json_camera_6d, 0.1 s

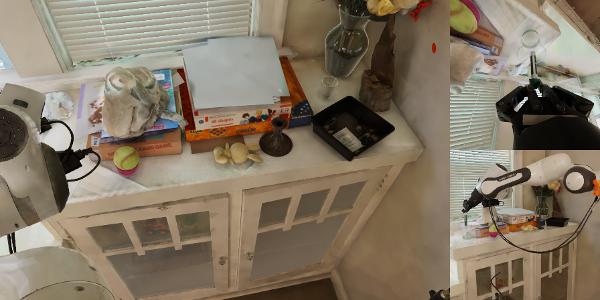R -443 -25 734, -46 -2 89, -78 49 -39, 19. Camera 757, 0 -63 -78
{"arm": {"position": [-0.443, -0.025, 0.734], "rotation": [0.427, 0.871, 0.243, -0.780, 0.490, -0.389], "gripper": 0.019}}

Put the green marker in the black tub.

{"arm": {"position": [-0.432, -0.036, 0.702], "rotation": [0.436, 0.878, 0.196, -0.792, 0.478, -0.379], "gripper": 0.000}}
